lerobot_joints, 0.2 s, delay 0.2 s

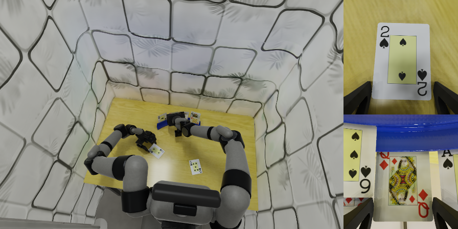R joints -66 4 -103 -64 -74 10 -31, 547 71 103, 73 23 -65, -31 95 0, 62. L joints -22 50 -41 -77 -5 -33 -75, 352 188 13, -33 -55 -77, -87 50 1, 65. Camera -83 43 1210, 49 3 -87, 11 -99 3
{"right_j1.pos": -66.0, "right_j2.pos": 3.6, "right_j3.pos": -103.4, "right_j4.pos": -64.2, "right_j5.pos": -73.7, "right_j6.pos": 9.7, "right_j7.pos": -30.7, "right_grip.pos": 68, "left_j1.pos": -22.0, "left_j2.pos": 49.9, "left_j3.pos": -40.8, "left_j4.pos": -77.3, "left_j5.pos": -4.9, "left_j6.pos": -32.9, "left_j7.pos": -74.7, "left_grip.pos": 73}

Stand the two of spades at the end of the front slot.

{"right_j1.pos": -66.0, "right_j2.pos": 3.6, "right_j3.pos": -103.5, "right_j4.pos": -64.2, "right_j5.pos": -73.7, "right_j6.pos": 9.7, "right_j7.pos": -30.7, "right_grip.pos": 62, "left_j1.pos": -22.1, "left_j2.pos": 49.4, "left_j3.pos": -40.9, "left_j4.pos": -76.8, "left_j5.pos": -5.1, "left_j6.pos": -32.3, "left_j7.pos": -75.3, "left_grip.pos": 67}
